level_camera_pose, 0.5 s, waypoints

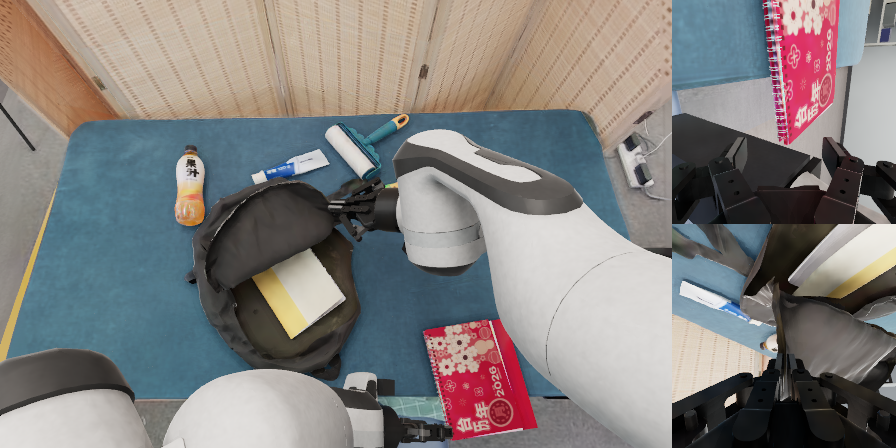R -10 659 318, -76 57 32, -41 -2 -91, 4. L 160 825 -69, 82 57 -7, 58 -82 0, 66. Camera 863, -2 92 40, 100 2 0
R498665330424557532459498409004 L540706233582557493558418500066

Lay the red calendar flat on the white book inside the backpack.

R498665330424557532459497409000 L543706235583556495556417497066
